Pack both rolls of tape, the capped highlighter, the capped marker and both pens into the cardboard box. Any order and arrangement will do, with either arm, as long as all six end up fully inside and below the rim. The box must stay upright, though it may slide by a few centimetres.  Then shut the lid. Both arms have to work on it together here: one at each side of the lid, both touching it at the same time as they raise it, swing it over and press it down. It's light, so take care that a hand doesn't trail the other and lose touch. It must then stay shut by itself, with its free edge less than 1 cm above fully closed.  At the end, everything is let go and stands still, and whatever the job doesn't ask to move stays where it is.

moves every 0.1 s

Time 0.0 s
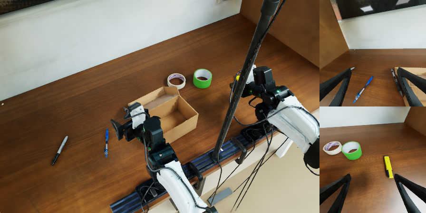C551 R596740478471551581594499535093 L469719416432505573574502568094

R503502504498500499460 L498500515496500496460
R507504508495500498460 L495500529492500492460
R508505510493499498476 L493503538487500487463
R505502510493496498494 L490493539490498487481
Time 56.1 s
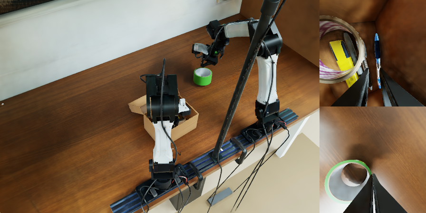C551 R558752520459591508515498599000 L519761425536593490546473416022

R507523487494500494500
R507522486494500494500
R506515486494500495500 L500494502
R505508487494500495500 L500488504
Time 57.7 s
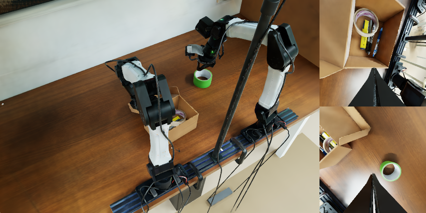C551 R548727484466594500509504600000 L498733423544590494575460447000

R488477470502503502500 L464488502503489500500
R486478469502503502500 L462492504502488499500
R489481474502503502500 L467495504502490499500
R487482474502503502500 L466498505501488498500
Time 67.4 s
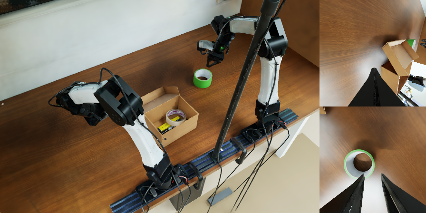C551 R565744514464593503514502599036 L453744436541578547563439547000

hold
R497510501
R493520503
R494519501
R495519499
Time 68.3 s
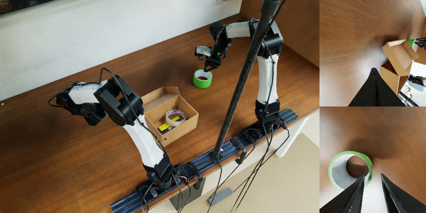C551 R563755516463593503514502599036 L453744436541578547563439547000

R494509498
R495508498
R495508498
R495510498
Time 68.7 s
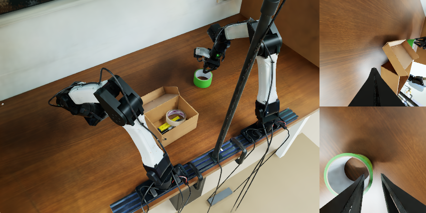C551 R562757517463593504514502599036 L453744436541578547563439547000

R496510497
R497509497
R498506497
R499505498
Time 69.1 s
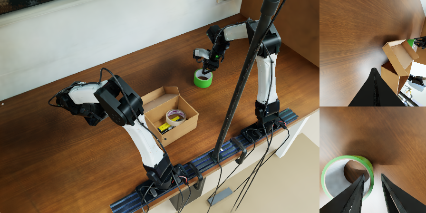C551 R561758517462593503514502599036 L453744436541578547563439547000

R499504498
R499504498
R499503498
R500501499500501499465
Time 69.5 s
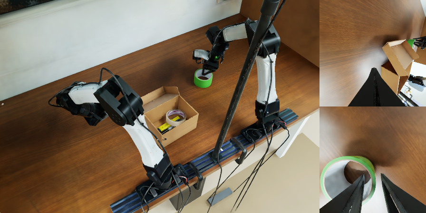C551 R561759516463593503514503599025 L453744436541578547563439547000

R500499501500501499465
R501499501500501499487
R500499501501501500490
R501499501501500500490
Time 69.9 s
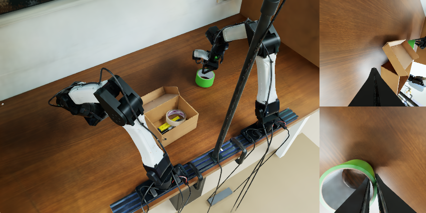C551 R561760516463593503515503599011 L453744436541578547563439547000

R501499501500500499490
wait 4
R499492501
R498484502
R494468498
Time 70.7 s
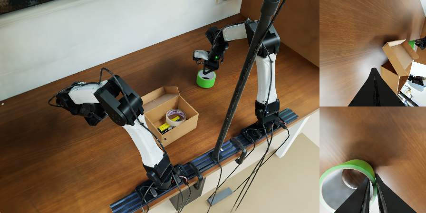C551 R562759514467594500516505599011 L453744436541578547563439547000

R488452496504499503490
R481439483506499505490
R477428473508499507490
R476427465508500507490
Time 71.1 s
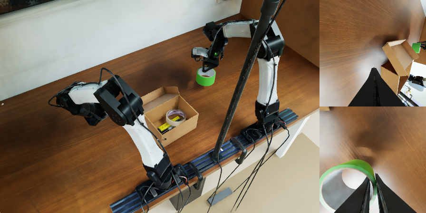C551 R559749508469595499513506599011 L453744436541578547563439547000

R480437458505501506490
R484449454502502504490
R485455454501502504490
R484461458502502504490
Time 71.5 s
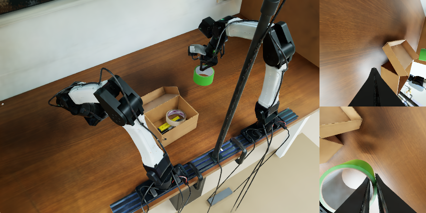C551 R552732491467595500510503599011 L453744436541578547563439547000

R483466461502503504490
R487474468501503504490
R486478469501503504490
R484480467501503503490
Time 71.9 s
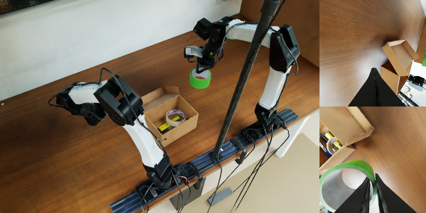C551 R546726480467594501509502600011 L453744436541578547563439547000

R486481471501503503490
R484483471500503504490
R481483471501504504490
R485483477501503505490
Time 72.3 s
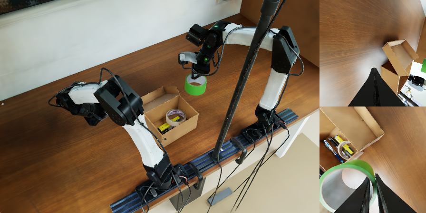C551 R540725470469595500508503600011 L453744436541578547563439547000

R483484477501503505490
R480484477502503506490
R474485472502502506490
R472486473501502507490
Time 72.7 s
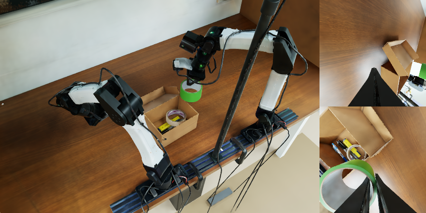C551 R535725462469595501507502600011 L453744436541578547563439547000

R473489477501503506490
R472491480500503506490
R472493483500503505490
R473493484500502505490
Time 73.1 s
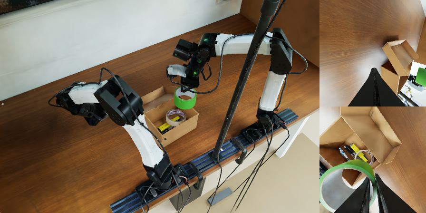C551 R529727453469595500507502600011 L453744436541578547563439547000

R474492485500502505490
R475491486500502506490
R480489492501502506490
R481489493500502506490
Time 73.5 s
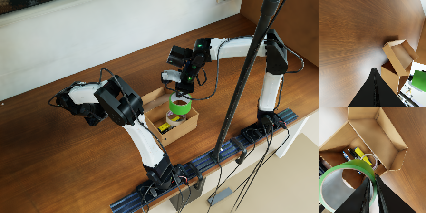C551 R523729448469595500507502600011 L453744436541578547563439547000

R481489494500501506490
R482488494500501506490
R484488494500500506490
R484487495500500506490
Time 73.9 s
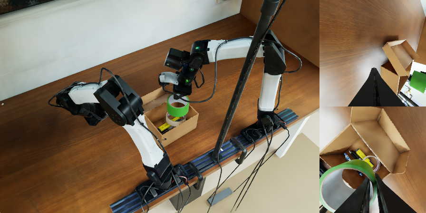C551 R521730446469595501506502600011 L453744436541578547563439547000

R483488495500500506490
R483488495500500506490
R484489494500500506490
R485488495500500506490
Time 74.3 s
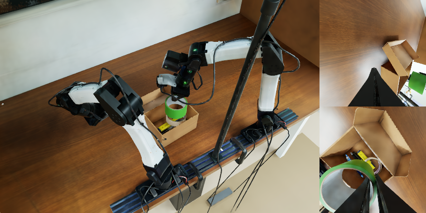C551 R519731444469595500506501600011 L453744436541578547563439547000

R485487496500500506490
R487486498500501506490
R488486499500501506490
R489486500500501506490
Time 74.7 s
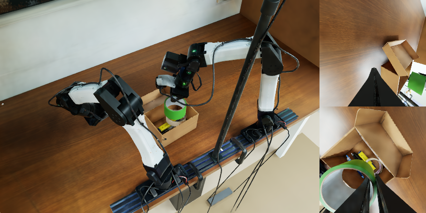C551 R518731444469595501506501600011 L453744436541578547563439547000

R489486500500500506490
R489486499500500506490
R489486499500500506490
R492488499499500504490
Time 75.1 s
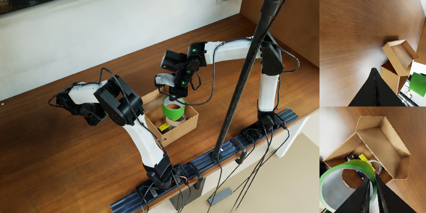C551 R516729444466594501506501600011 L453744436541578547563439547000

R496492499
R498495500
hold
hold
hold
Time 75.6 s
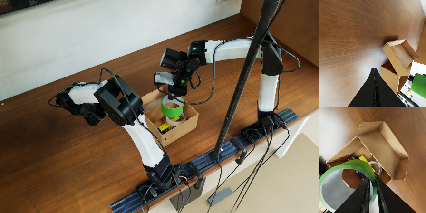C551 R515727444465594502506501600011 L453744436541578547563439547000

hold
hold
hold
R498512496
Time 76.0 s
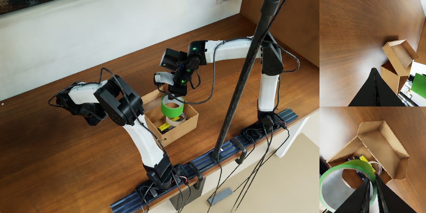C551 R515727444464593501506501600011 L453744436541578547563439547000

R495523493
R495537487
R501551479499501495490
R506545482500501494490
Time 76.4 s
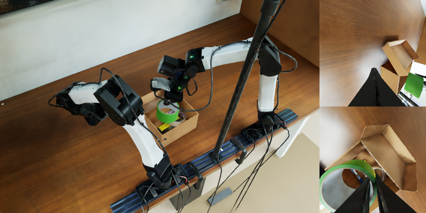C551 R511733441460592501505502600011 L453744436541578547563439547000

R503538480500501494490
R498533476501501496490
R497530478501501496490
R504540487501502495490
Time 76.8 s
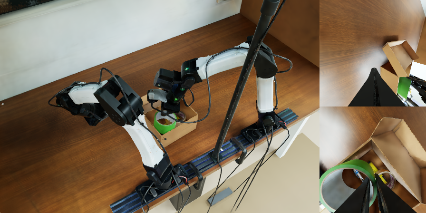C551 R508740433461592499504503600011 L453744436541578547563439547000

R506548497502502496490
R509544499502502495490
R510539500501501494490
R506531502501500496490
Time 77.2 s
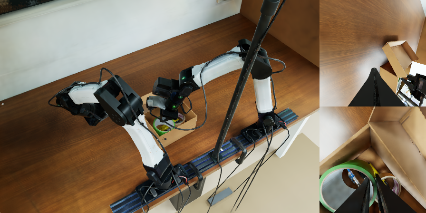C551 R506750432461592500506503600011 L453744436541578547563439547000

R506524502501500496490
R510521502502500495490
R511516502502500496490
R510513503502500497490
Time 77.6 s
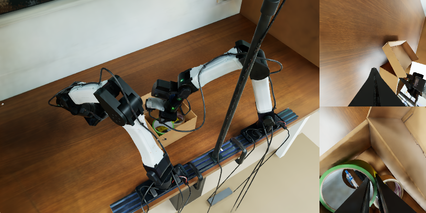C551 R506753432462592500506503600011 L453744436541578547563439547000

R510513502502500496490
R510513502502500496490
R509511502501500497519
R507508502501500498519
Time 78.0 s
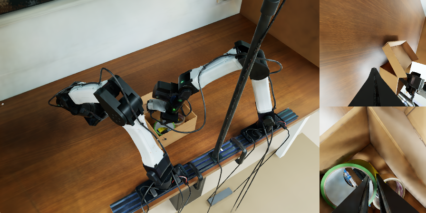C551 R508755432464593500507503600022 L453744436541578547563439547000

R503505501501500499514
R501502502
hold
hold
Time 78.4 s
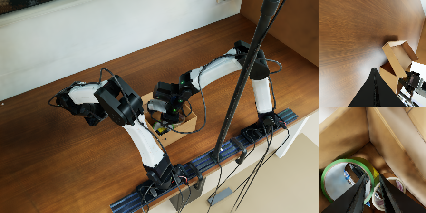C551 R508756433464593501507502600029 L453744436541578547563439547000

R497495501 L503501502
R494489500 L506502504
R494473499498502500500 L510503506
R491458498496505501500 L512503507
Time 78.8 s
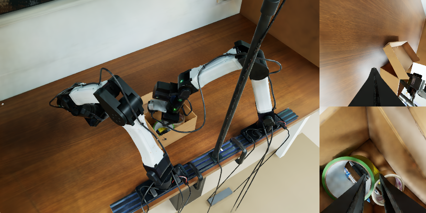C551 R510754433469595500507502600029 L453746436540578547563439548000

R488456498496505503500 L512500507
R487448500495507506500 L511498507
R492443503494507506500 L509497507
R494436505493508507500 L510496508
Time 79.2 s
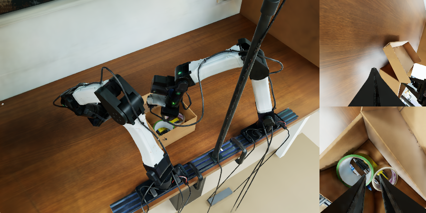C551 R511746433474597500513504599029 L456748438541579546562439549000

R491444504494507510500 L508495506
R492450514494507510500 L509494506502499501500
R498457524493507508500 L508494507
R500459531492508507500 L510492507
